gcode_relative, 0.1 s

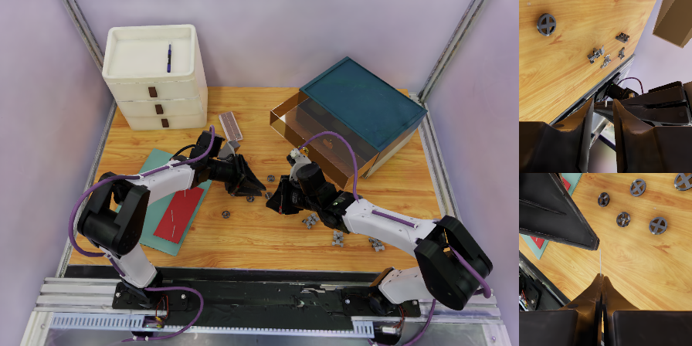R 239 -10 107, 45 68 -58, 36 -73 -58, 0. L 279 21 114, 12 -83 -54, 25 -51 83, 19. Camera -164 1 957, 51 2 -86, 3 -100 -1

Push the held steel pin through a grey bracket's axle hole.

T1 G91 G1 X-0.4 Y0.3 Z-0.1 A1.0 B-2.2 C3.2 S0.0
T2 G91 G1 X-0.6 Y0.5 Z0.6 A-0.8 B1.5 C-2.9 S19.2
